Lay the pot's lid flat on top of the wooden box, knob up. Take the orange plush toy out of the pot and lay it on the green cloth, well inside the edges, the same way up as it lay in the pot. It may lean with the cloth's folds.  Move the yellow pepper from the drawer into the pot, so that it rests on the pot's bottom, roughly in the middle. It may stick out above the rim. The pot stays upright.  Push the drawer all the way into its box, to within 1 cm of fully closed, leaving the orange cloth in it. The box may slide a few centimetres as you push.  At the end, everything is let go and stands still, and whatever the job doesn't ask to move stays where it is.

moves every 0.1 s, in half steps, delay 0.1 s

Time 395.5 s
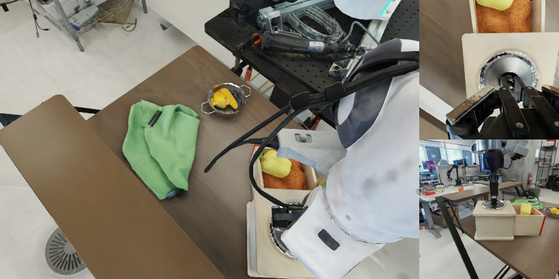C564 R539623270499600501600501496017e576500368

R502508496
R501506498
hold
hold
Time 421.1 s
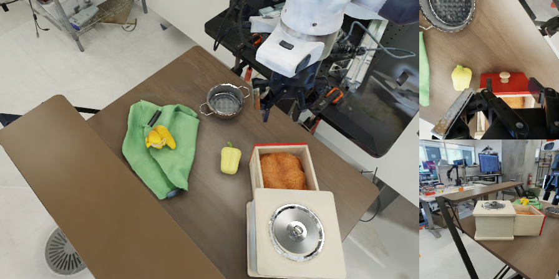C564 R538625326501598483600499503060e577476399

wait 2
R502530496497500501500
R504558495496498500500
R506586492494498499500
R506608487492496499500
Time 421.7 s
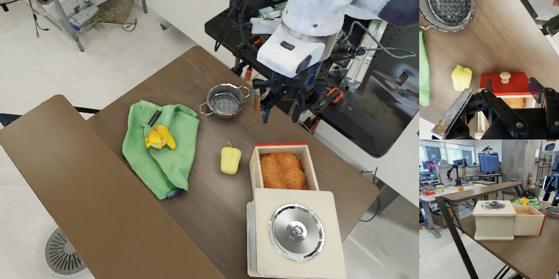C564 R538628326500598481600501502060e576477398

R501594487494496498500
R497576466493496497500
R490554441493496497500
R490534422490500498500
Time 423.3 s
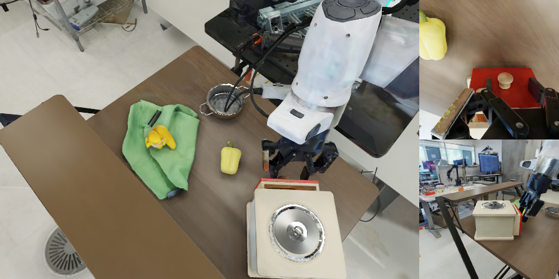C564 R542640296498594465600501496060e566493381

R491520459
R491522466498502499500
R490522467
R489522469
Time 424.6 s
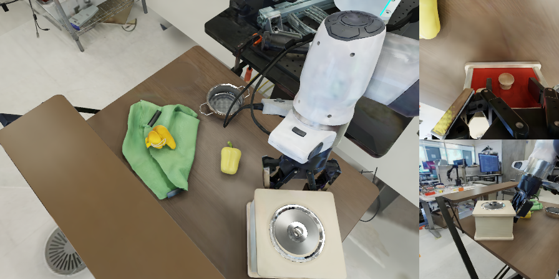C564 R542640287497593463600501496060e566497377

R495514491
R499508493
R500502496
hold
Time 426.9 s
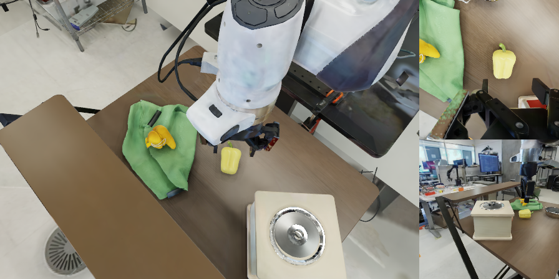C564 R513631309500600499599500490070e570490380

R498508510
R497506507
R498502504
hold
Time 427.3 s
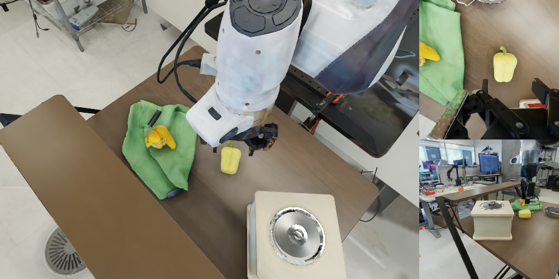C564 R513633311500600501600500490070e570491379

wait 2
R496526494498510499500
R492552488498520499500
R492552488497518501500
R490560487497512501500
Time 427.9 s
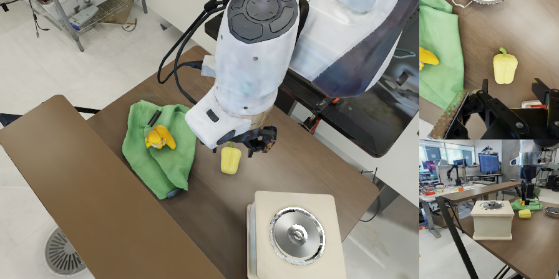C564 R513635311501600502599500485070e569493378

R493558486497506503500
R493542486495504502500
R493540486495502502500
R495536487495502502500
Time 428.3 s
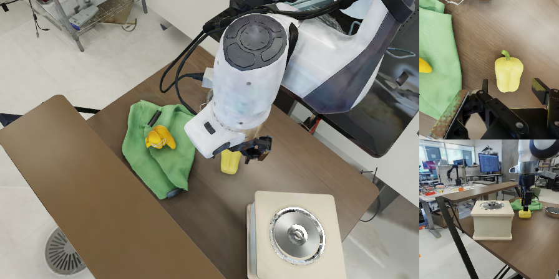C564 R512643311501600503598500482070e567498375

R495530487495502502500
R497528488493502501500
R497524488493502501500
R498520488493502501500
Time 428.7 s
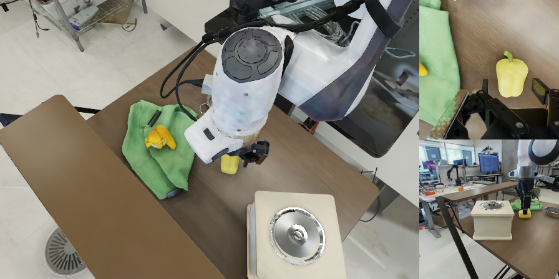C564 R512647310500600503598500482070e566501373

R498518488493502501500
R498518488493502501500
R503514493493502501500
R505510498494502499500
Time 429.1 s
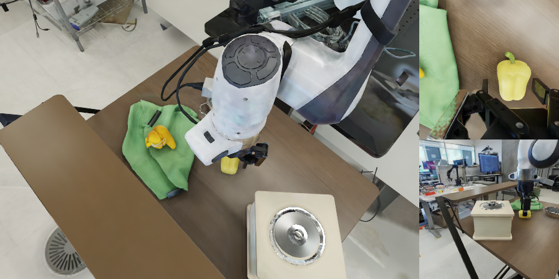C564 R512650311500600503598500482070e565502372

R505506498494502499500
R506502496494502499500
R504502495493502501500
R504500495493502501500
R504500495493502501500
R506502496494502499500
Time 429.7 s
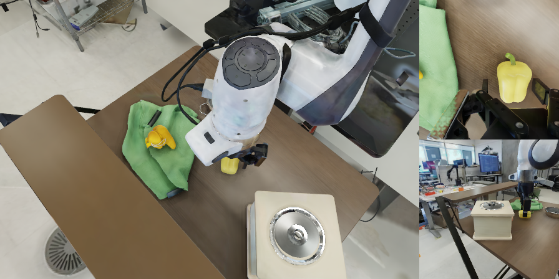C564 R512650311500600503598501482070e565503372

R507502499
R507500499
R504500500
hold
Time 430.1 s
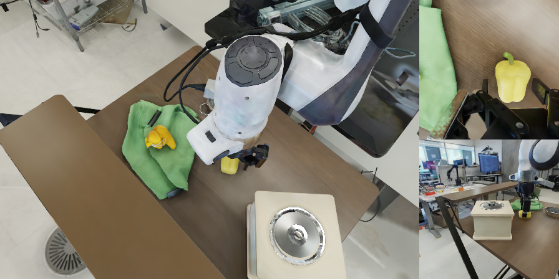C564 R513651310500600501598500481070e565503372

hold
R499496502
R499496502
R500496500
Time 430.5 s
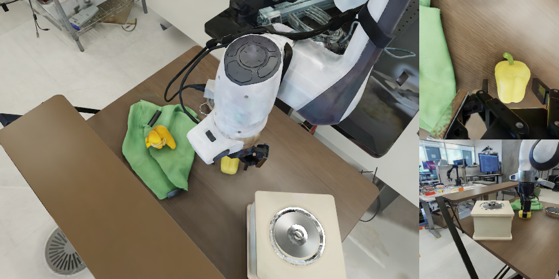C564 R513651310500600500598500481070e565503372

R500496500
R500496500
R500496500
R500496500
hold
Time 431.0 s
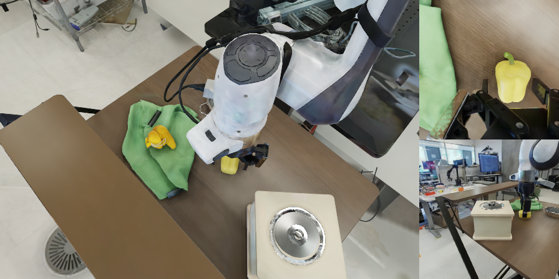C564 R512651310500600500598500482070e565502372

hold
hold
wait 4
R501500503500500500460
R502500501500500500460
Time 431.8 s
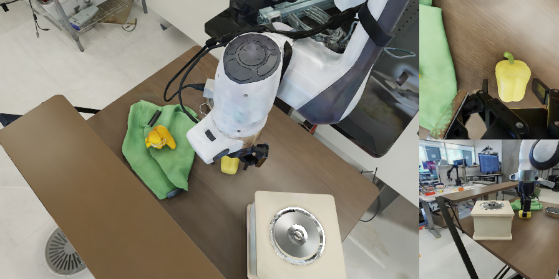C564 R512651310500600500598500482068e565502373

R502500501500500500460
R500498500500500500460
R500498500500500500460
R500500500500500500462
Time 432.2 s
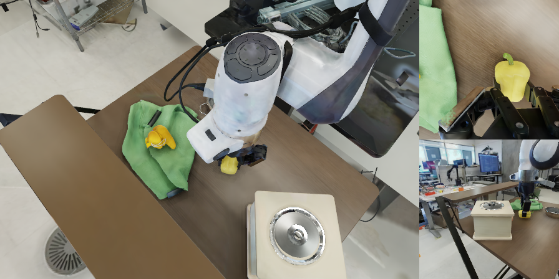C564 R513651310500600500598500482039e565502373

R500500500500500500462
R500500500500500500462
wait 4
R501474503
R505448504
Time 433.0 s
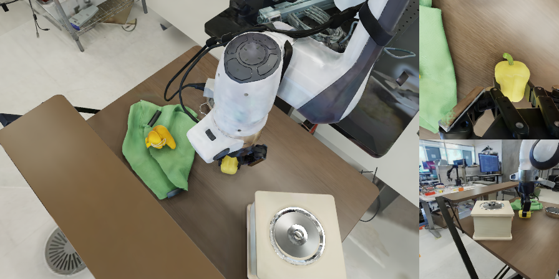C564 R513650310500600500598500482039e565501373

R505410528
R508380556
R505394609
R501418655
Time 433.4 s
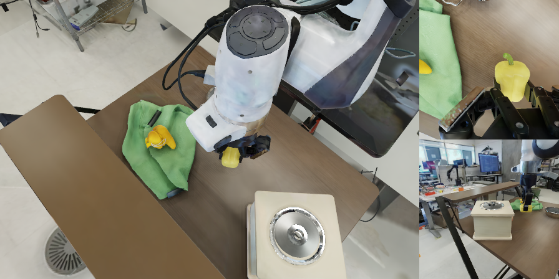C564 R513640312500600499598500481039e567495378

R499452689
R496476701
R496504675
R498520645
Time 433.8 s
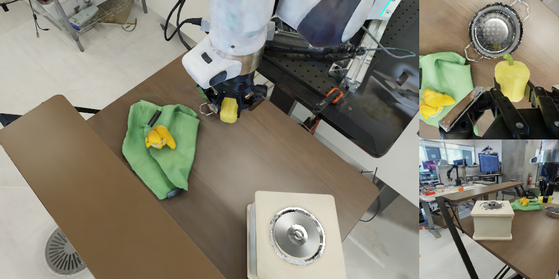C564 R512633338502600501598498481039e570483391

R499520587
R500512539
R498502506
R492496492
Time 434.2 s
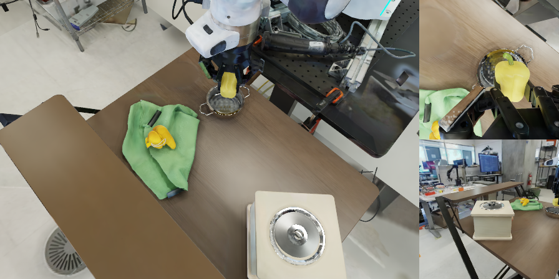C564 R512636354502600501598498481039e569481396

R491494490
R491494492
R494496493
R498498495
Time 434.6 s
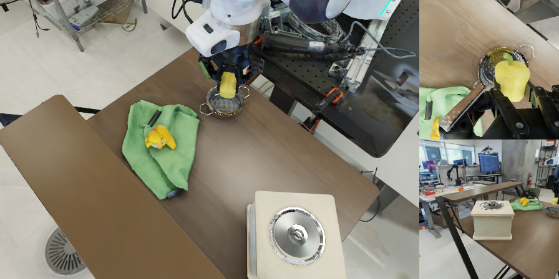C564 R512635353501600500598499482039e569481397

hold
hold
hold
hold
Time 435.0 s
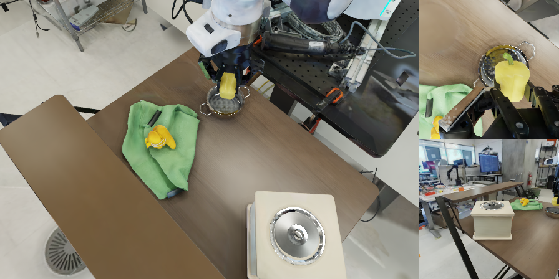C564 R512635352500600500598500482039e569480396

hold
R497500503
R497500503
hold
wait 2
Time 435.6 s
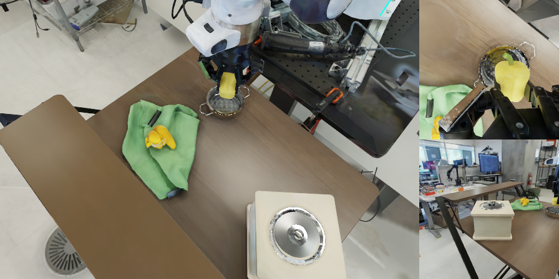C564 R511635353500600500598500482039e569481396

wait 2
R492526494
R485544489
R483550488
R485560489
R486562487
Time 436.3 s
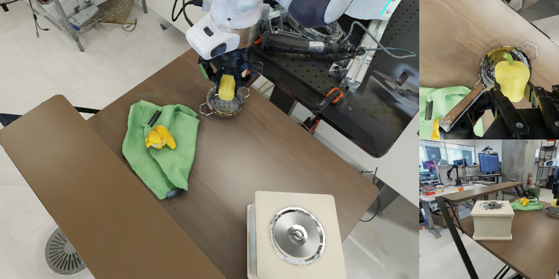C564 R511638353500600500598500481039e568482395

R488552488
R490548487
R490542487
R490540487
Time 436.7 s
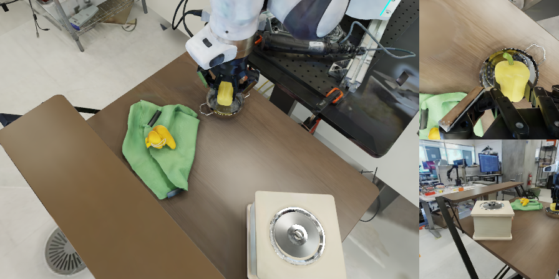C564 R511643353500600501598501481039e565486392

R490538487
R492538488
R492534488
R497528492
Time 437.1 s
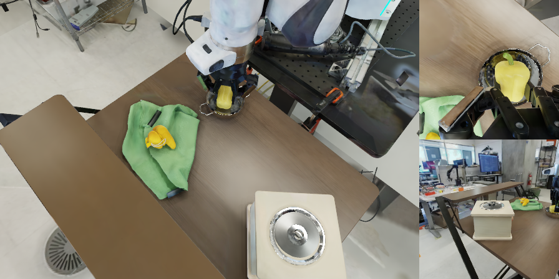C564 R510647353499600501598501482039e563488390

R502522496
R502518496
R500514496
R500514496
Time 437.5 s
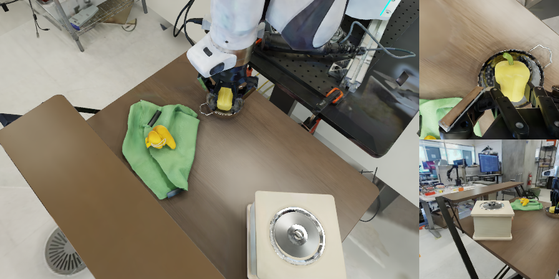C564 R511648353499600501598501482039e562489389

R499514497
R500514496
R499514497
R499512497
R496510498
R497506497
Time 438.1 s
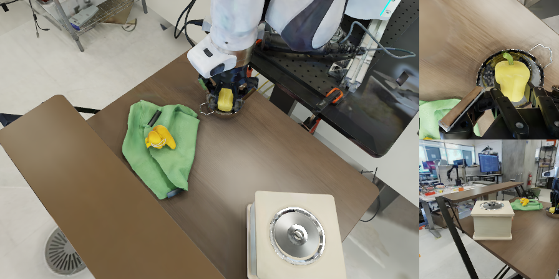C564 R511649353500600500598500482039e562489390

R497504497
R497502497
hold
hold
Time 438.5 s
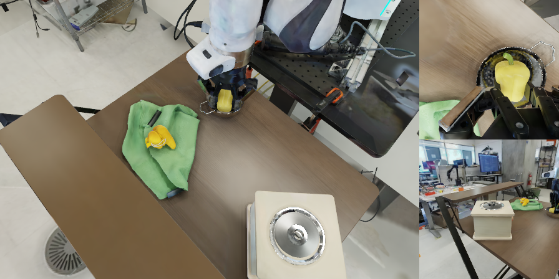C564 R511650352500600500598500482039e561490390

hold
hold
hold
hold
R502498501500500500514
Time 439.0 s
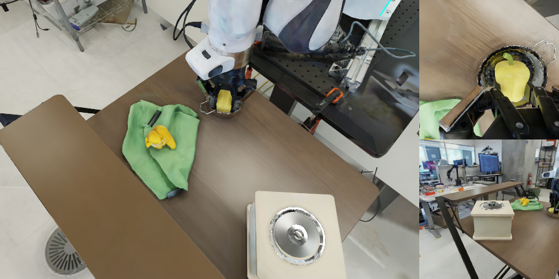C564 R510650352500600500598500482039e561490390

R502498501500500500513
R502498501500500500513
R502498501500500500505
hold
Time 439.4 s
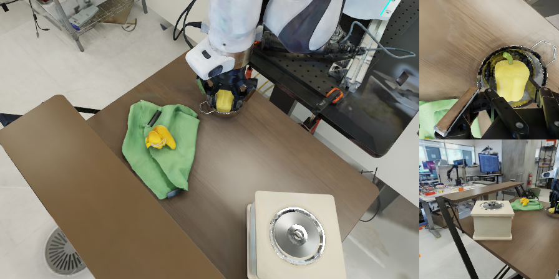C564 R510650352500600500598500482052e561490390

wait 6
R504478502
R505460504
R510426507
R517398512
R525370522503500499538
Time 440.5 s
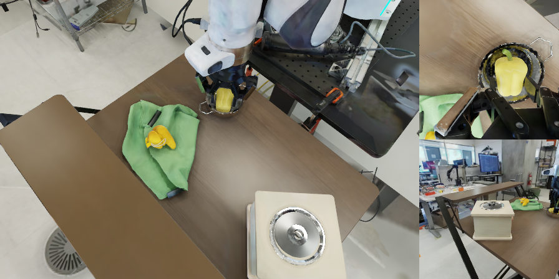C564 R510646351500600499598500482051e563487392

R535352530503500499538
R542358538504500500534
R547368542504502500524
R539412536504502500515
